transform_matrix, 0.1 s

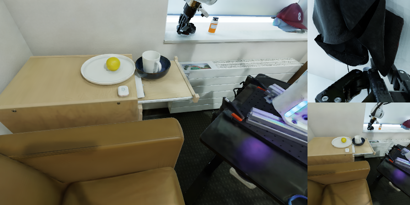R 723 -236 100, 30 11 -95, -84 50 -21, 18. Camera 110 626 487, 47 -51 -72, -69 -72 6
matrix: -0.452 -0.840 0.300 0.723 -0.857 0.502 0.114 -0.236 -0.247 -0.205 -0.947 0.100; gripper: 0.018

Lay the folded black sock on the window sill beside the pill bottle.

matrix: -0.453 -0.840 0.297 0.721 -0.856 0.504 0.119 -0.235 -0.250 -0.201 -0.947 0.101; gripper: 0.000
